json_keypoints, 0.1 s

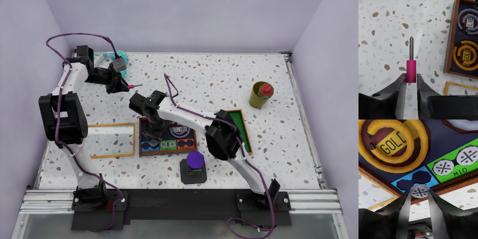R 230 113 51, 6 0 -100, -50 -87 -3, 29. L 429 227 145, 23 -83 -51, -96 -27 2, 14. Camera -170 24 964, 48 -1 -88, 0 -100 1
{"right": {"points": [223.7, 113.5, 170.5, 242.6, 134.3, 51.4, 218.4, 92.2, 50.1]}, "left": {"points": [401.8, 326.1, 206.0, 412.7, 222.1, 144.9, 445.1, 231.3, 144.2]}}

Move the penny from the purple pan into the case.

{"right": {"points": [223.3, 113.7, 159.7, 232.3, 121.9, 39.9, 222.4, 104.5, 39.6]}, "left": {"points": [401.7, 326.2, 205.9, 419.3, 223.9, 144.8, 438.5, 229.4, 144.4]}}
